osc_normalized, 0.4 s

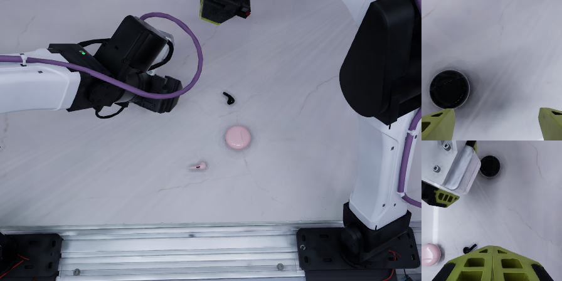R 364 -53 189, -2 49 -87, 100 1 -2, 0. L 304 49 68, 51 -21 -83, -42 -91 -3, 69. Camera -98 -51 706, 41 -1 -91, -2 -100 0

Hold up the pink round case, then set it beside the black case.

[0.000, 0.000, 0.000, 0.000, 0.000, 0.000, 1.00, -0.219, -0.284, 0.017, -0.003, -0.004, -0.456, -0.48]
